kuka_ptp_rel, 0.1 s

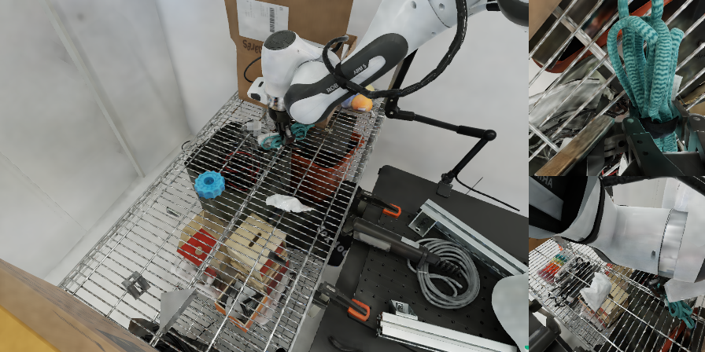R joints -40 57 27 -90 -47 138 -36, 649 -226 35, -1 -16 -99, -75 66 -10, 33. Camera 366 364 693, 31 -52 -79, -86 -51 0

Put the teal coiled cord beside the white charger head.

PTP_REL {A1 -0.04, A2 0.09, A3 0.14, A4 0.19, A5 0.23, A6 -0.28, A7 -0.28}
GRIP(70.1)
